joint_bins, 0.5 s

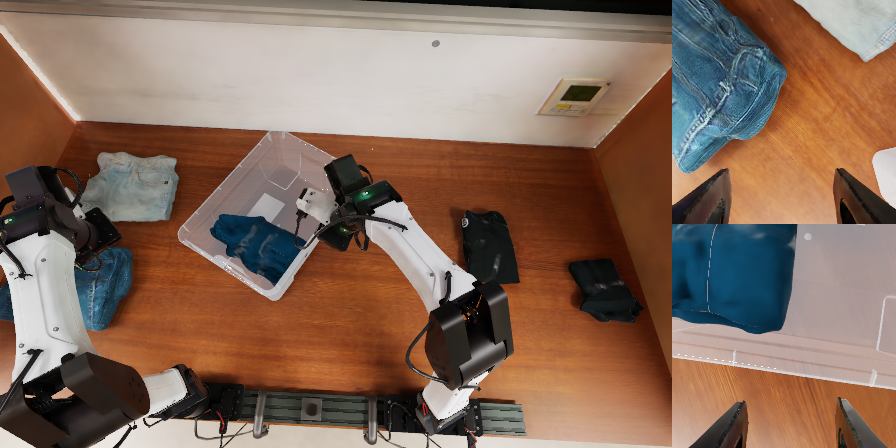R joints 30 104 87 -52 -13 -38, 350 -3 165, 18 37 -91, 94 -35 5, 40. L joints 32 80 78 -63 -5 -12, 264 437 230, 29 29 -91, 72 -70 0, 50. Camera -1 -30 893, 45 1 -89, 5 -100 2

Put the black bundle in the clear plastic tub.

100 111 108 126 122 116 111 128 128 128 128 128 128 133
